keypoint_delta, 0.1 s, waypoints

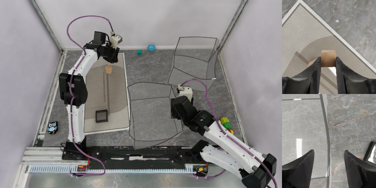R 184 821 368, -4 68 74, 100 0 6, 53. L -169 838 719, 45 73 52, 77 -1 -64, 24. Camera 966, -1 87 49, 100 1 0

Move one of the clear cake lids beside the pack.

R500500500496500500505500500 L449486495484495519521494489
